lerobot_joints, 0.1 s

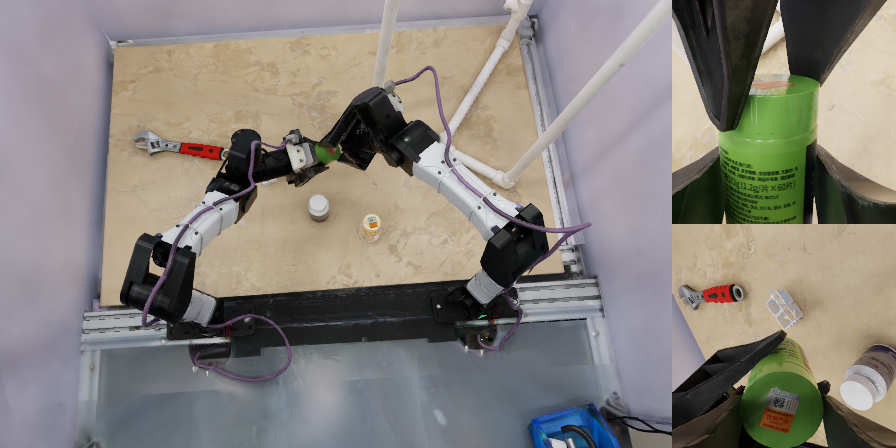R joints 37 95 85 -39 -6 72, 326 1 213, 46 47 -76, -38 -67 -64, 49. L joints -26 87 46 22 45 28, 327 28 173, 29 -93 -23, -95 -24 -22, 49. Camera -123 19 1215, 27 -1 -96, -6 -100 -1
{"right_j1.pos": 36.6, "right_j2.pos": 94.7, "right_j3.pos": 84.9, "right_j4.pos": -39.0, "right_j5.pos": -5.8, "right_j6.pos": 71.7, "right_grip.pos": 56, "left_j1.pos": -25.5, "left_j2.pos": 86.6, "left_j3.pos": 45.7, "left_j4.pos": 21.9, "left_j5.pos": 45.4, "left_j6.pos": 27.8, "left_grip.pos": 57}

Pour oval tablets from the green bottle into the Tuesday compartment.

{"right_j1.pos": 36.4, "right_j2.pos": 94.4, "right_j3.pos": 84.5, "right_j4.pos": -38.7, "right_j5.pos": -5.9, "right_j6.pos": 71.1, "right_grip.pos": 6, "left_j1.pos": -25.8, "left_j2.pos": 86.5, "left_j3.pos": 45.6, "left_j4.pos": 22.2, "left_j5.pos": 44.3, "left_j6.pos": 27.7, "left_grip.pos": 8}
